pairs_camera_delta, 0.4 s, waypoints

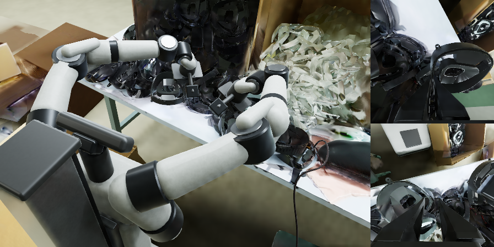R 126 -38 1025, -33 53 78, -66 -72 21, 30. L -5 -149 1153, -13 42 90, -97 12 -19, 6. Camera 843, 0 -71 -70

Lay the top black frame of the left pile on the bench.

R: position x=+0 y=+0 z=+0 rotation rx=+0.0 ry=+0.0 rz=+0.1 grip=+1 | L: position x=+1 y=+33 z=+29 rotation rx=-2.5 ry=-15.9 rz=-17.8 grip=-6
